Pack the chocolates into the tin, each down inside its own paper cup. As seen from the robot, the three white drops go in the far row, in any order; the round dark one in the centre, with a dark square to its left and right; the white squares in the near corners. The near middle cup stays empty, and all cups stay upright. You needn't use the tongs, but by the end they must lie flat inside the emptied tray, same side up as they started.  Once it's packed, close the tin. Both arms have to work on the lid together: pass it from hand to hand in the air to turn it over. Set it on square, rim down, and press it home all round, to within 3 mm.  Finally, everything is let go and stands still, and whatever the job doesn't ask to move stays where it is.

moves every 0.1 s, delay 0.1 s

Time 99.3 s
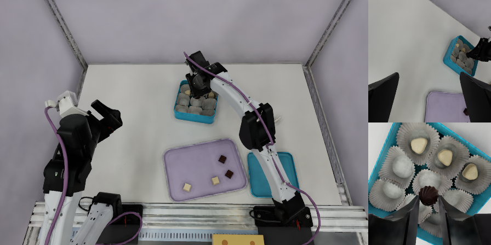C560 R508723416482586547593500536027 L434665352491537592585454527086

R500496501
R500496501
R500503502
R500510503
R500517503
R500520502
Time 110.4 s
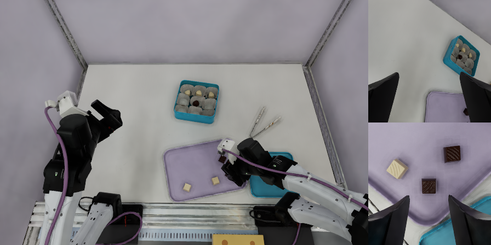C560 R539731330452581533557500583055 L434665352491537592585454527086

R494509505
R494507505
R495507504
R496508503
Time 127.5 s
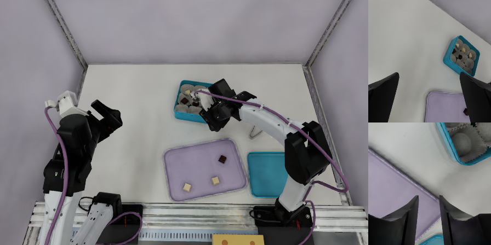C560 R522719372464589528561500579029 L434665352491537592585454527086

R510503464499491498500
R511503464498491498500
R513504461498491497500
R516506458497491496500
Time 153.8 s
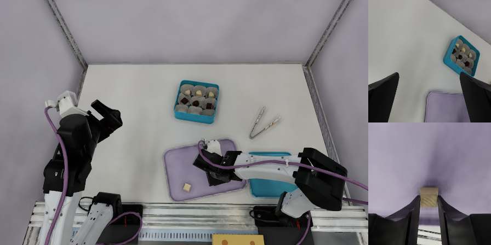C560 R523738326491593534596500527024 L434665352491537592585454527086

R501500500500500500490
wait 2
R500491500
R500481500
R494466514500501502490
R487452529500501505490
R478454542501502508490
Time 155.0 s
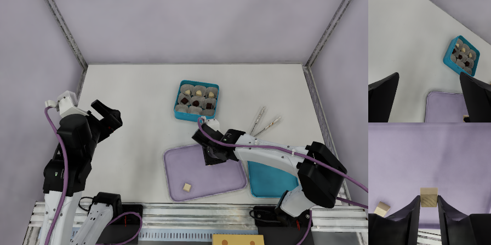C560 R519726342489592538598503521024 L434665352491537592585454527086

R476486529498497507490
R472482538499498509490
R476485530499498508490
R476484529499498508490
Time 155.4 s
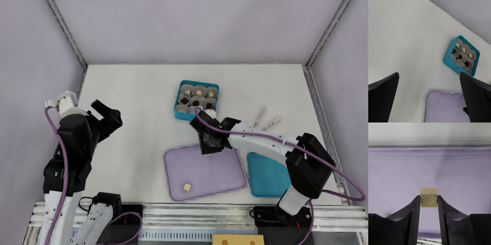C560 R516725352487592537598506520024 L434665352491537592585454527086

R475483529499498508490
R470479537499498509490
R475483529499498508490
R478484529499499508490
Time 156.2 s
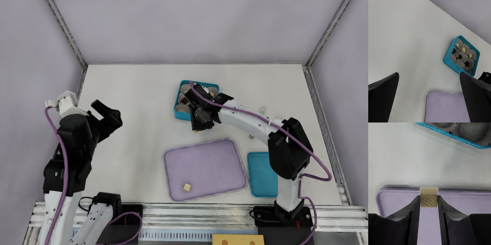C560 R506719374479590539597515518024 L434665352491537592585454527086

R479489528498498507490
R473488536498498508490
R477490528499498507490
R479493527498498507490
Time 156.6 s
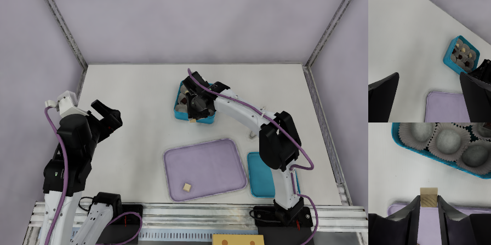C560 R502717385476589540597519516024 L434665352491537592585454527086

R479494527498498507490
R477493531499498508490
R478497530499499508490
R481500522498499507490
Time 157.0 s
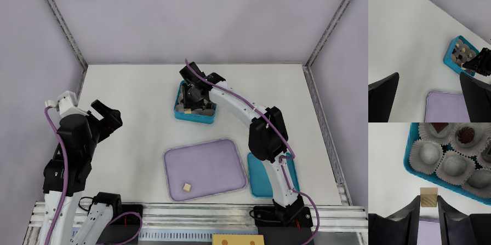C560 R498717395473587541596522515024 L434665352491537592585454527086

R481499518498498507490
R482497512499498507490
R484498508499498506490
R486498506499498505490
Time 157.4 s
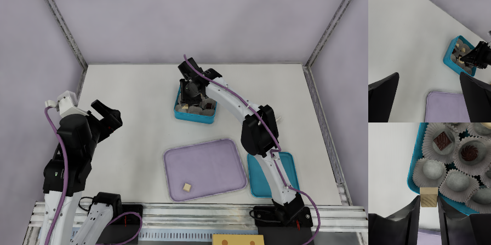C560 R495720402472587540596524514024 L434665352491537592585454527086

R485497506499498505490
R486498506499498505490
R487499504499498505490
R488499504499498505490
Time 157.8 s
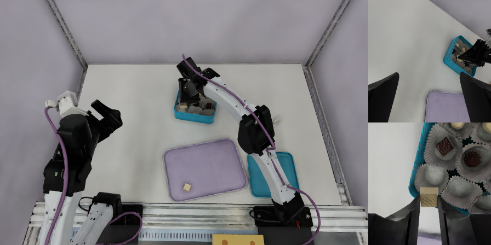C560 R493722404472587540596525514024 L434665352491537592585454527086

R488498504499498505490
R488495503500498505490
R489494501500498505490
R490492500500498505490
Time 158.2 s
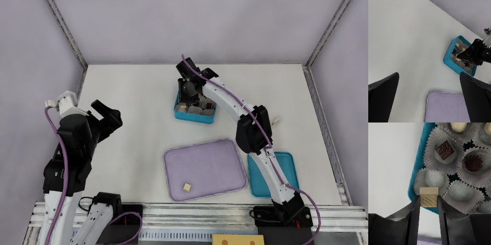C560 R493723405472587540596525514024 L434665352491537592585454527086

R490492500500498505490
R490492500500498505490
R490492500500498505490
R490492500500498505490
R490493500500498504490
R493495500500498503490
R496498499
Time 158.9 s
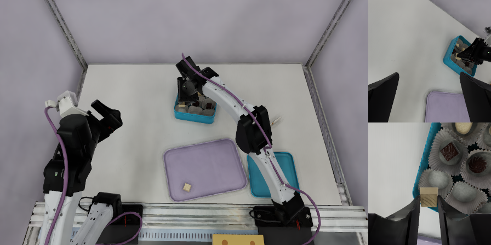C560 R491722406469586540595528515024 L434665352491537592585454527086

R498501498
R498502497
R499501498
R499501498
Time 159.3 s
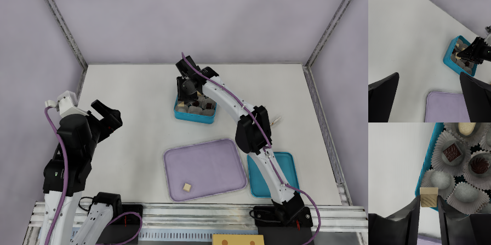C560 R490721406468586540595528516024 L434665352491537592585454527086

hold
R499501498
R499501498
hold
R500508499
R501514499
R501521499
R500521500499500499490
R498513503
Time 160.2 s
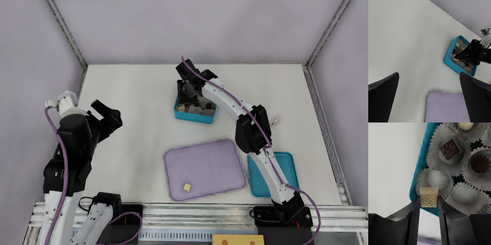C560 R491727404469588537595527515024 L434665352491537592585454527086

R496504505
R497507505
R499512502500500500490
R500514501
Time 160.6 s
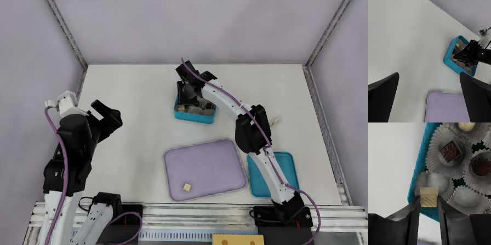C560 R491728405469587538595528515024 L434665352491537592585454527086

R500515501
R499515501
R500515501499500499490
R499513501
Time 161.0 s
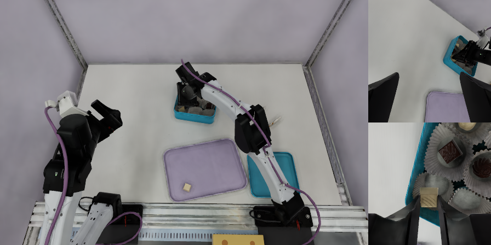C560 R491730405469587538595527515024 L434665352491537592585454527086

R500511500
R499506501
R499501502
R499501502
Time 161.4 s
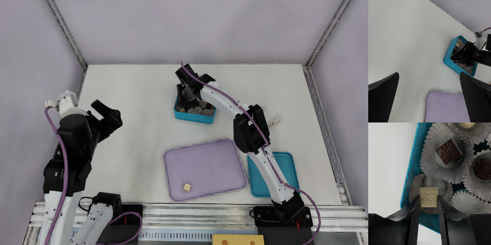C560 R491733405470588536595527515024 L434665352491537592585454527086

hold
hold
hold
hold
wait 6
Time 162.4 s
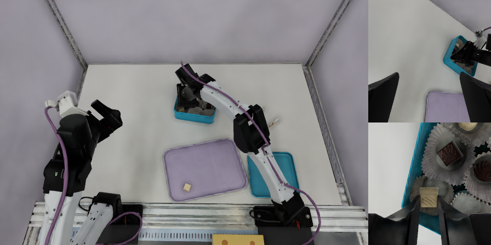C560 R490733406469588537595527515024 L434665352491537592585454527086

R501501499
R501501499499500500514
R501501499499500500505
hold
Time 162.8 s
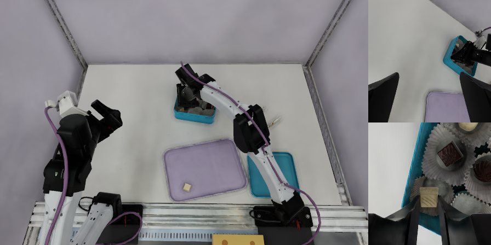C560 R490733406469588537595527515029 L434665352491537592585454527086

R501501499500500500495
hold
hold
R501500498
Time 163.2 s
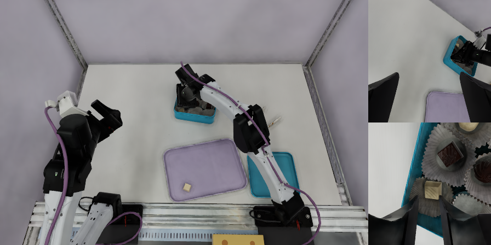C560 R490733406469588537595527515029 L434665352491537592585454527086

R501499498
R501499498
R501487500
R502478501502500502500
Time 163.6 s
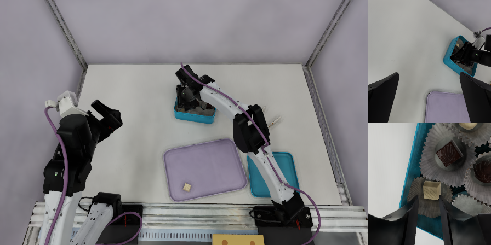C560 R490734405469588537595527515029 L434665352491537592585454527086

R503459501504500504500
R504441502507500505500
R506427494508501506500
R507416487509503506500
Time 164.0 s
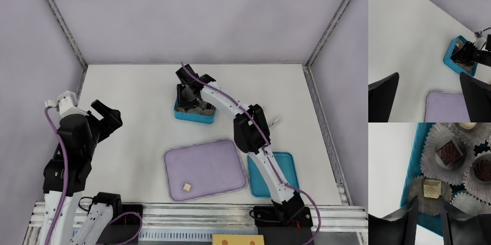C560 R491732405469587537595528515029 L434665352491537592585454527086

R505429487507502505500
R506453475503505501500
R506481464498508497500
R507498450494510493500
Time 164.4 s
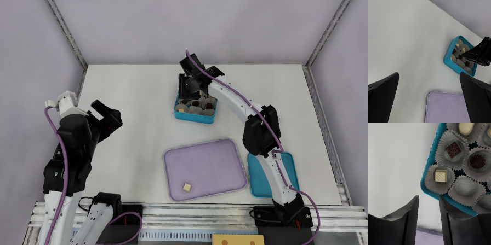C560 R493714403465583543594531516029 L434665352491537592585454527086

R502493460496508495500
R501484462499509496500
R505481463500511496500
R510484456499513494500
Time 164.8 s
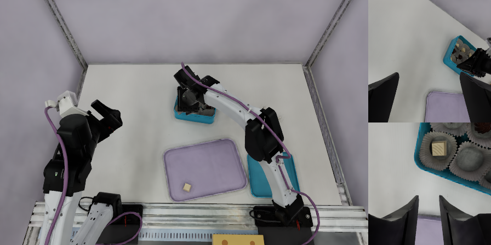C560 R493719390473589538596525510029 L434665352491537592585454527086

R507483465500511496500
R506485464500511496500
R509489462500512495500
R512492455499513494500
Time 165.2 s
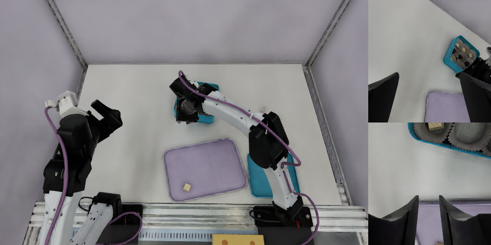C560 R493719379479591537598521502029 L434665352491537592585454527086

R510489463500511495500
R508487463501511496500
R510488463502512496500
R514492456501513494500
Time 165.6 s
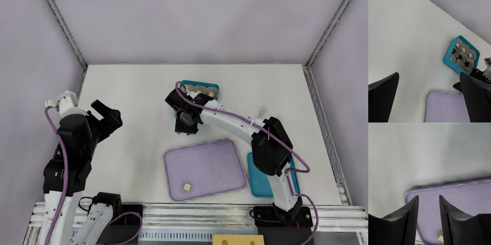C560 R493720367486592535598517495029 L434665352491537592585454527086

R512491464502511495500
R511490465502511495500
R513492464502512495500
R515494457502514494500
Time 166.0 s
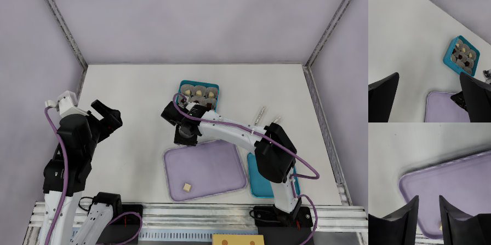C560 R494721355492593535599513489029 L434665352491537592585454527086

R514493464502511495500
R514492464502511495500
R516492465502512494500
R518494459502513493500
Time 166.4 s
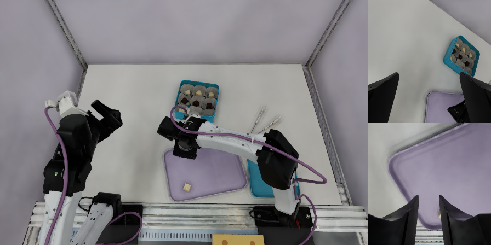C560 R494722344497594534598509482029 L434665352491537592585454527086

R516493466503511494500
R517494465503511494500
R518493467503512494500
R519493467503512493500
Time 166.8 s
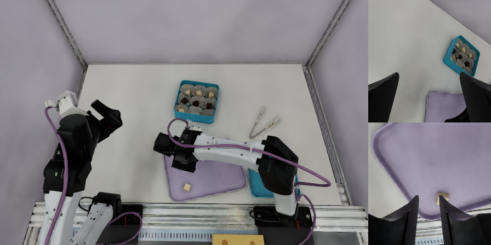C560 R495723332502595532597506476029 L434665352491537592585454527086

R517495466502511493500
R517496472503511493500
R518497478503510493500
R518498484503509493500
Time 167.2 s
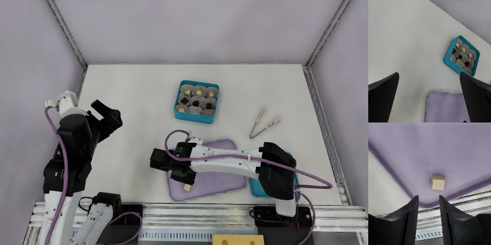C560 R494724322507595531595504469029 L434665352491537592585454527086

R515501490503507493500
R514503495503505493500
R512506496503504493500
R511508496503503493500
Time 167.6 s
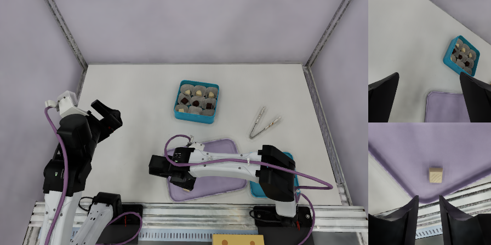C560 R494724319508595531593503464029 L434665352491537592585454527086

R510508496503502493500
R509507498504501494500
R508507500504501494500
R508505501504501495500
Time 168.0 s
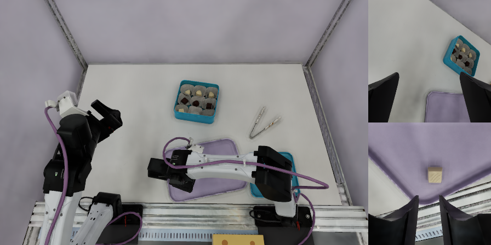C560 R494726317510595530593502464029 L434665352491537592585454527086

R509504502504501494500
R510502502504501495500
R511501501504501495500
R510500501504501495500
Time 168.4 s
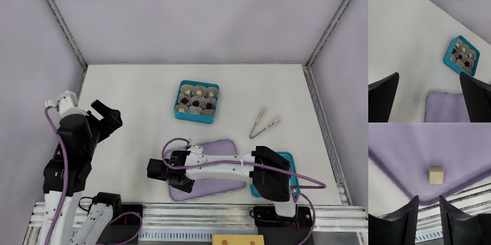C560 R493728317510595530593502464029 L434665352491537592585454527086

R511500501504501495500
R512500501504501494500
R512500501504501494500
R512500501504501494500
R512500501504501494500
R512500501504501494500
R511500501503501495500
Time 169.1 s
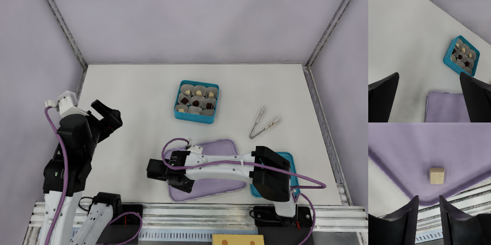C560 R493728318510594531593502464029 L434665352491537592585454527086

R510500501502501496500
R507500501501501497500
R505500501
R505500500
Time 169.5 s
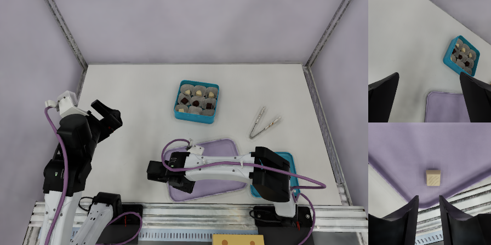C560 R495727318513594533593500463029 L434665352491537592585454527086

R504500500
R504500500
R503500500
R503500500
R503500500
R503500500
R503500500
R503500500
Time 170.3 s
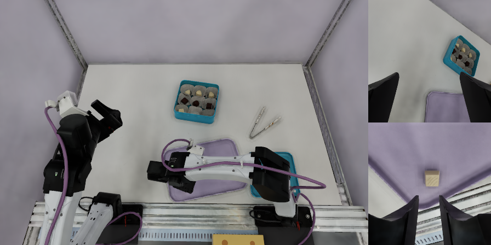C560 R495727318514593533593500463029 L434665352491537592585454527086

R502500500
hold
hold
hold
R501506501500500500527
